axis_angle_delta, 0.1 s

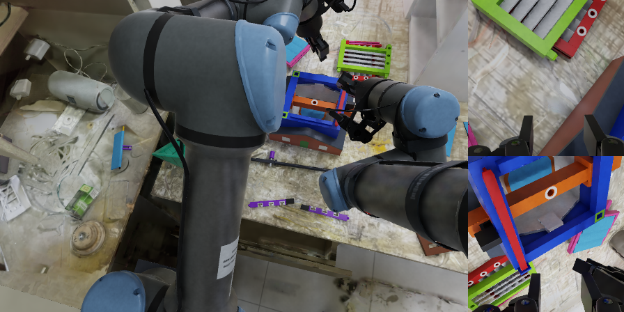R 582 -81 222, 62 33 -72, 17 83 53, 32. L 760 2 140, 10 -33 -94, -81 -58 12, 40. Camera 91 7 885, 36 21 -91, 23 -96 -13

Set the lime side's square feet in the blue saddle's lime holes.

right position: -0.2 0.2 0.9; rotation: 0.91 0.40 -0.09 4.3; gripper: 3.1
left position: 1.3 -0.5 -0.9; rotation: 0.37 0.01 0.93 3.9; gripper: 4.0
